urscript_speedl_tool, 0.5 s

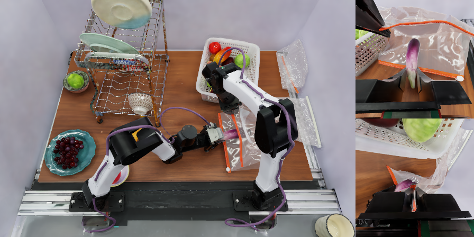R 237 832 498, 44 88 18, 89 -45 5, 3. L 187 906 422, 93 15 32, 30 15 -94, 26. Camera 954, 1 87 49, 100 -1 0

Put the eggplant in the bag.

speedl(in_tool([-0.003, -0.009, -0.004, 0.01, -0.03, 0.04]), a=5) # right
rq_move(255) # right
speedl(in_tool([-0.005, -0.006, -0.024, -0.04, 0.01, 0.01]), a=5) # left
rq_move(255) # left
